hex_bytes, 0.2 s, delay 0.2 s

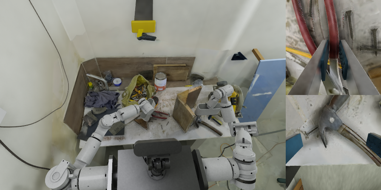R 437 1111 537, 0 100 -2, 100 0 5, 94. L 56 1185 606, 24 95 17, -43 27 -86, 14. Camera 1203, -1 83 56, 100 2 0

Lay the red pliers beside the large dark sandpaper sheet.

80080080080080080000083781C74A8727D481CFFF
